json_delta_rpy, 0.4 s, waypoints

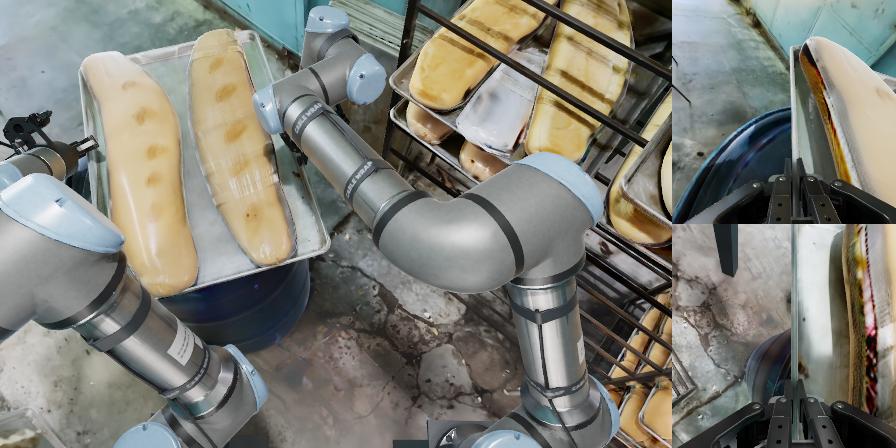R 605 74 116, -35 19 -92, -31 90 30, 8. L 627 557 117, 73 3 -68, 32 -89 31, 8. Camera 42 -4 1005, 42 0 -91, 2 -100 1

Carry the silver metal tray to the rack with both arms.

{"right": {"position": {"x": -51.1, "y": -6.4, "z": 103.1}, "rotation": {"roll": 0.6, "pitch": -0.2, "yaw": -7.1}, "grip": 0.00}, "left": {"position": {"x": 7.5, "y": -16.6, "z": 102.0}, "rotation": {"roll": 0.3, "pitch": -0.3, "yaw": -7.2}, "grip": 0.00}}
